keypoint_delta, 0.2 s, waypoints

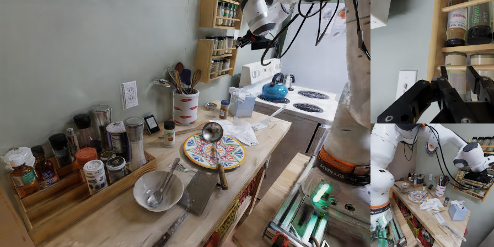R 339 66 1196, -27 53 80, -92 10 -38, 32. Camera 459, 2 46 89, 100 -5 0

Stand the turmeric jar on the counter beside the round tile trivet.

R489535497542476512527475532
